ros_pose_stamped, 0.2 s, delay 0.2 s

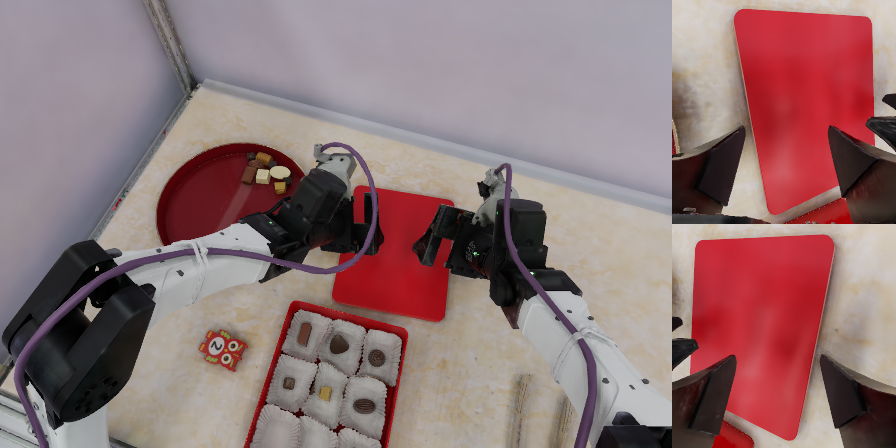R 507 -70 52, 56 48 -68, 27 -87 -40, 88. L 489 81 52, 69 -30 -66, -2 -92 40, 87. Camera 152 1 750, 43 15 -89, 33 -94 0
right_pose: {position: {x: 0.5072, y: -0.0700, z: 0.0521}, orientation: {x: -0.913, y: -0.065, z: -0.322, w: 0.241}}
right_gripper: {position: 0.0881}
left_pose: {position: {x: 0.4891, y: 0.0812, z: 0.0519}, orientation: {x: 0.909, y: 0.066, z: 0.364, w: 0.192}}
left_gripper: {position: 0.0871}

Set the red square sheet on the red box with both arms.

right_pose: {position: {x: 0.5077, y: -0.0670, z: 0.0372}, orientation: {x: -0.912, y: -0.062, z: -0.325, w: 0.242}}
right_gripper: {position: 0.0879}
left_pose: {position: {x: 0.4888, y: 0.0786, z: 0.0381}, orientation: {x: 0.909, y: 0.058, z: 0.363, w: 0.196}}
left_gripper: {position: 0.0877}
